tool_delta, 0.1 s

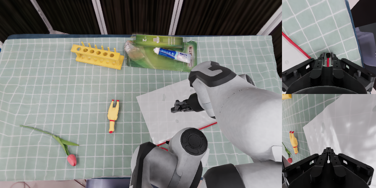R 148 815 245, -59 81 -1, 81 59 1, 1. L 131 824 67, -1 100 0, -37 0 -93, 17. Camera 845, 0 93 36, 100 0 0

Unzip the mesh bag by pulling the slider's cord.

R500502503500500500499 L499501499500500500483
